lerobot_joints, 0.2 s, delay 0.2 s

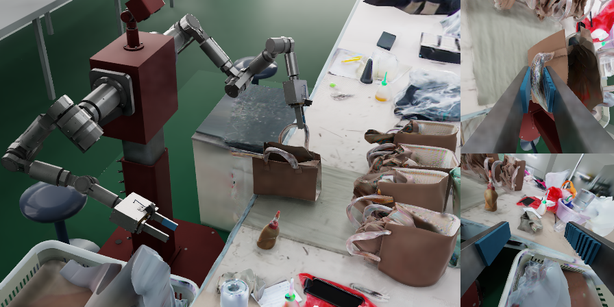R joints 46 -91 80 122 -47 -12 -158, 288 -392 179, 94 0 -34, 11 -94 32, 74. L joints -134 -90 106 -95 -32 106 -28, 537 231 249, 34 -44 -83, -14 -90 42, 15. Camera 885 -1471 1295, -29 77 -56, 94 35 0
{"right_j1.pos": 46.1, "right_j2.pos": -90.9, "right_j3.pos": 80.4, "right_j4.pos": 122.3, "right_j5.pos": -47.2, "right_j6.pos": -11.9, "right_j7.pos": -157.7, "right_grip.pos": 100, "left_j1.pos": -134.2, "left_j2.pos": -90.0, "left_j3.pos": 106.1, "left_j4.pos": -94.8, "left_j5.pos": -32.2, "left_j6.pos": 105.8, "left_j7.pos": -28.4, "left_grip.pos": 20}

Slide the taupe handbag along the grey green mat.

{"right_j1.pos": 46.1, "right_j2.pos": -90.9, "right_j3.pos": 80.4, "right_j4.pos": 122.3, "right_j5.pos": -47.2, "right_j6.pos": -11.9, "right_j7.pos": -157.7, "right_grip.pos": 100, "left_j1.pos": -127.8, "left_j2.pos": -96.2, "left_j3.pos": 112.9, "left_j4.pos": -107.9, "left_j5.pos": -16.9, "left_j6.pos": 110.7, "left_j7.pos": -46.9, "left_grip.pos": 0}
